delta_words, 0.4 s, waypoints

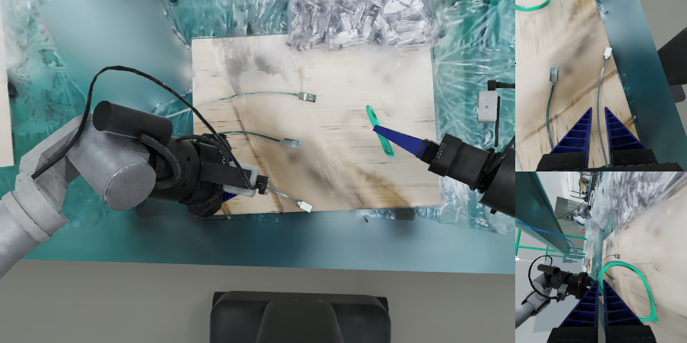R 121 773 85, -86 17 47, 25 96 11, 9. L -90 841 9, 54 84 -10, -18 0 -98, 23. Camera 856, -8 100 3, 100 8 0

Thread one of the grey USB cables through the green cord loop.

R right 0 close 9 L right 1 down 1 away 2 tipaway 0 close 1
